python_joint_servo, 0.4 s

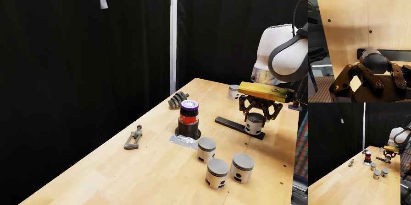R joints 8 14 -17 -142 11 155 74, 460 -84 57, -2 0 -100, 100 -5 -2, 58. Camera 412 612 475, 53 -69 -48, -80 -60 -3
arm.servo_j([0.145, 0.238, -0.303, -2.480, 0.195, 2.700, 1.293])
arm.gripper.move(0.058)

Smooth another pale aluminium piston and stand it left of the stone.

arm.servo_j([0.135, 0.313, -0.284, -2.394, 0.241, 2.704, 1.285])
arm.gripper.move(0.018)
